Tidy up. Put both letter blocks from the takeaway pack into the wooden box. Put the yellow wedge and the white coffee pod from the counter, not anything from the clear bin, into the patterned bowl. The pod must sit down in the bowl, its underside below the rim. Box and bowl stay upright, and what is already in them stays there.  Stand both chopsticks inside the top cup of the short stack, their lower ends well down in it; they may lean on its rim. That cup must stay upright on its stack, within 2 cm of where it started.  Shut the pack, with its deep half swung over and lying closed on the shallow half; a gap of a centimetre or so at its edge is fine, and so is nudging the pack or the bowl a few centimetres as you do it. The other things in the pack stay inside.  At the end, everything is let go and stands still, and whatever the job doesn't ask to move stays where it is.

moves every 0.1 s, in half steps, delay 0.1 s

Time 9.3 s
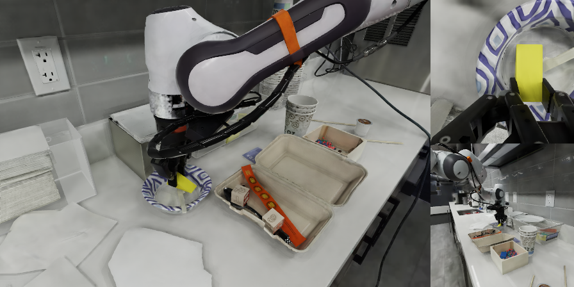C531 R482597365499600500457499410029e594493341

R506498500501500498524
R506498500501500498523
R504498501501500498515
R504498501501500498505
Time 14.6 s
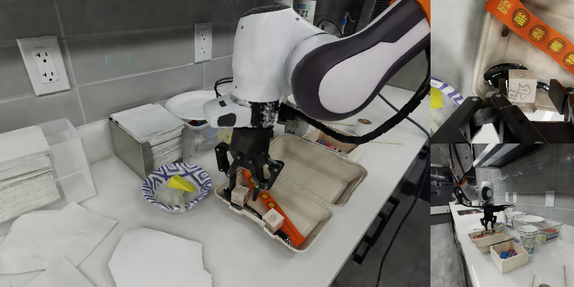C531 R519595353500600498585499447052e620468340

R488516505
R488516505
R489514503
R489510503
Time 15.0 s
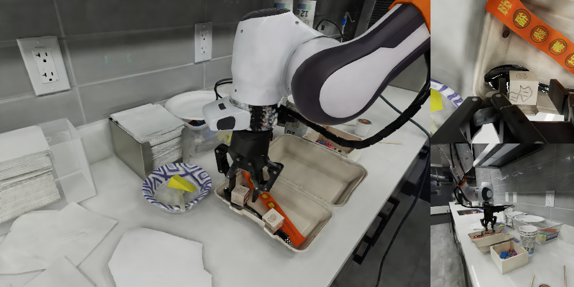C531 R519596353500600500584500446052e619469340

R491504504
R493500504
R495498503
hold
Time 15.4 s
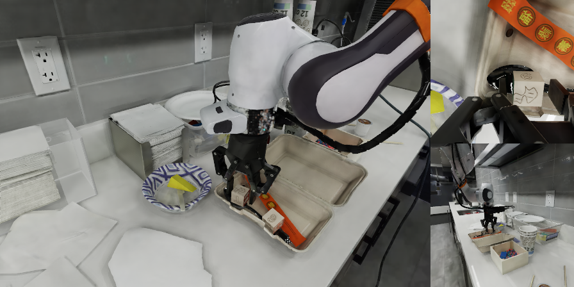C531 R518597354500600500584500446052e618470341

hold
R502498499
R504498499
R504498499
R504498499
R504498499
R504498499
R504498499
R504498499501498498460
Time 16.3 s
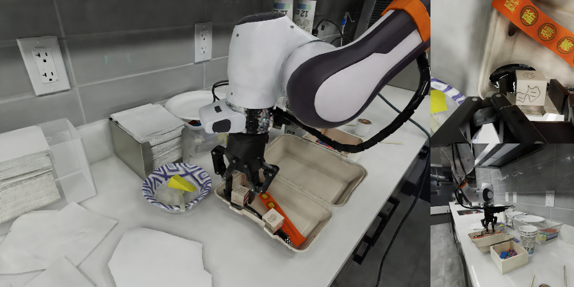C531 R517597354500600500584500446052e618470341

R504498499501498498460
R504498499501498498460
R502498501500500500462
R502498501500500500470
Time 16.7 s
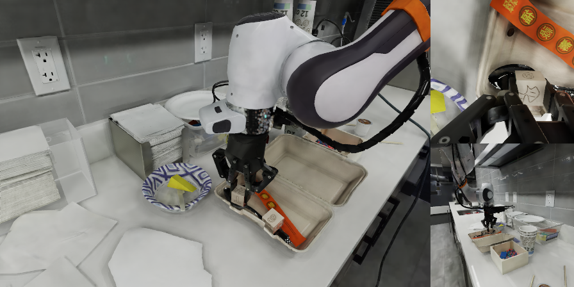C531 R517597353500600500584500446030e618470341

R502498501500500500470
R502498501500500500470
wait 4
R511458505
R519420507
R561402528
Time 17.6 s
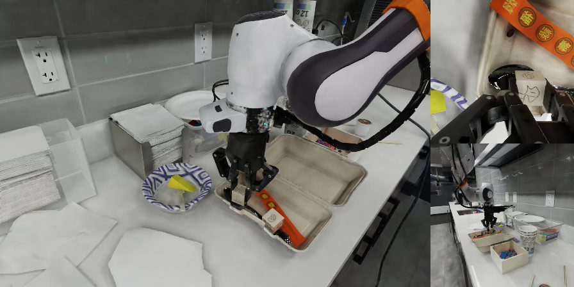C531 R518594354501600500584500446030e621468339

R601398545500502500490
R642420563500504500490
R668442575
R677462579502506501490
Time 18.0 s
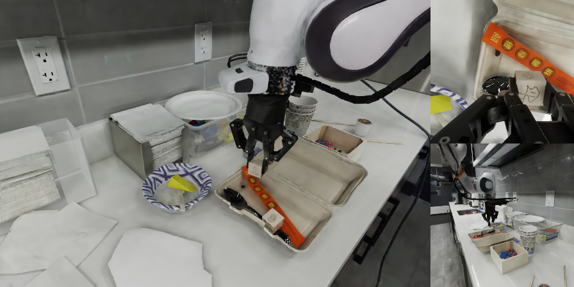C531 R532580363500600498583499445030e631460330

R676472583504506501490
R669480587506506502490
R661482593506504502490
R653488597505504504490
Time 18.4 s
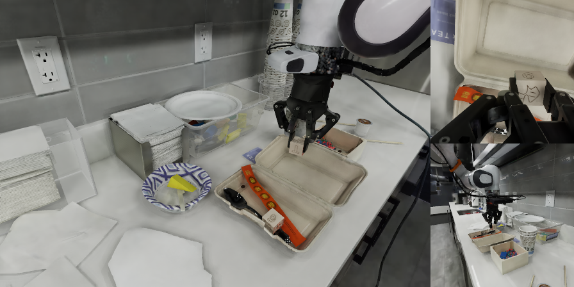C531 R557577377502600498582497443030e640454318

R646492600503504505490
R639502604503504505490
R632508608501504504490
R622526613501504504490
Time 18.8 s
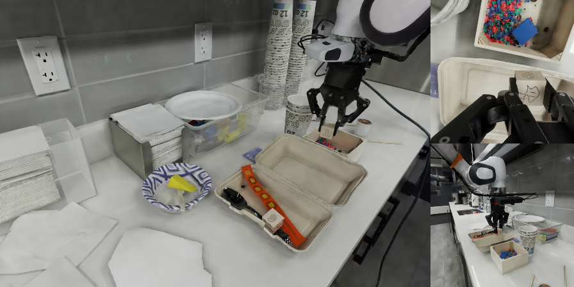C531 R579575394503600499580497441030e644453314

R614540618503504505490
R581564596503502505490
R548586572
R515594544
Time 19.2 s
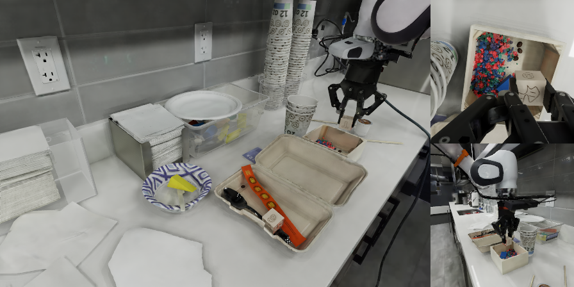C531 R596580408502600499579498438030e646454320

R497592524
R491586516
R492580514
R492560512503504503490
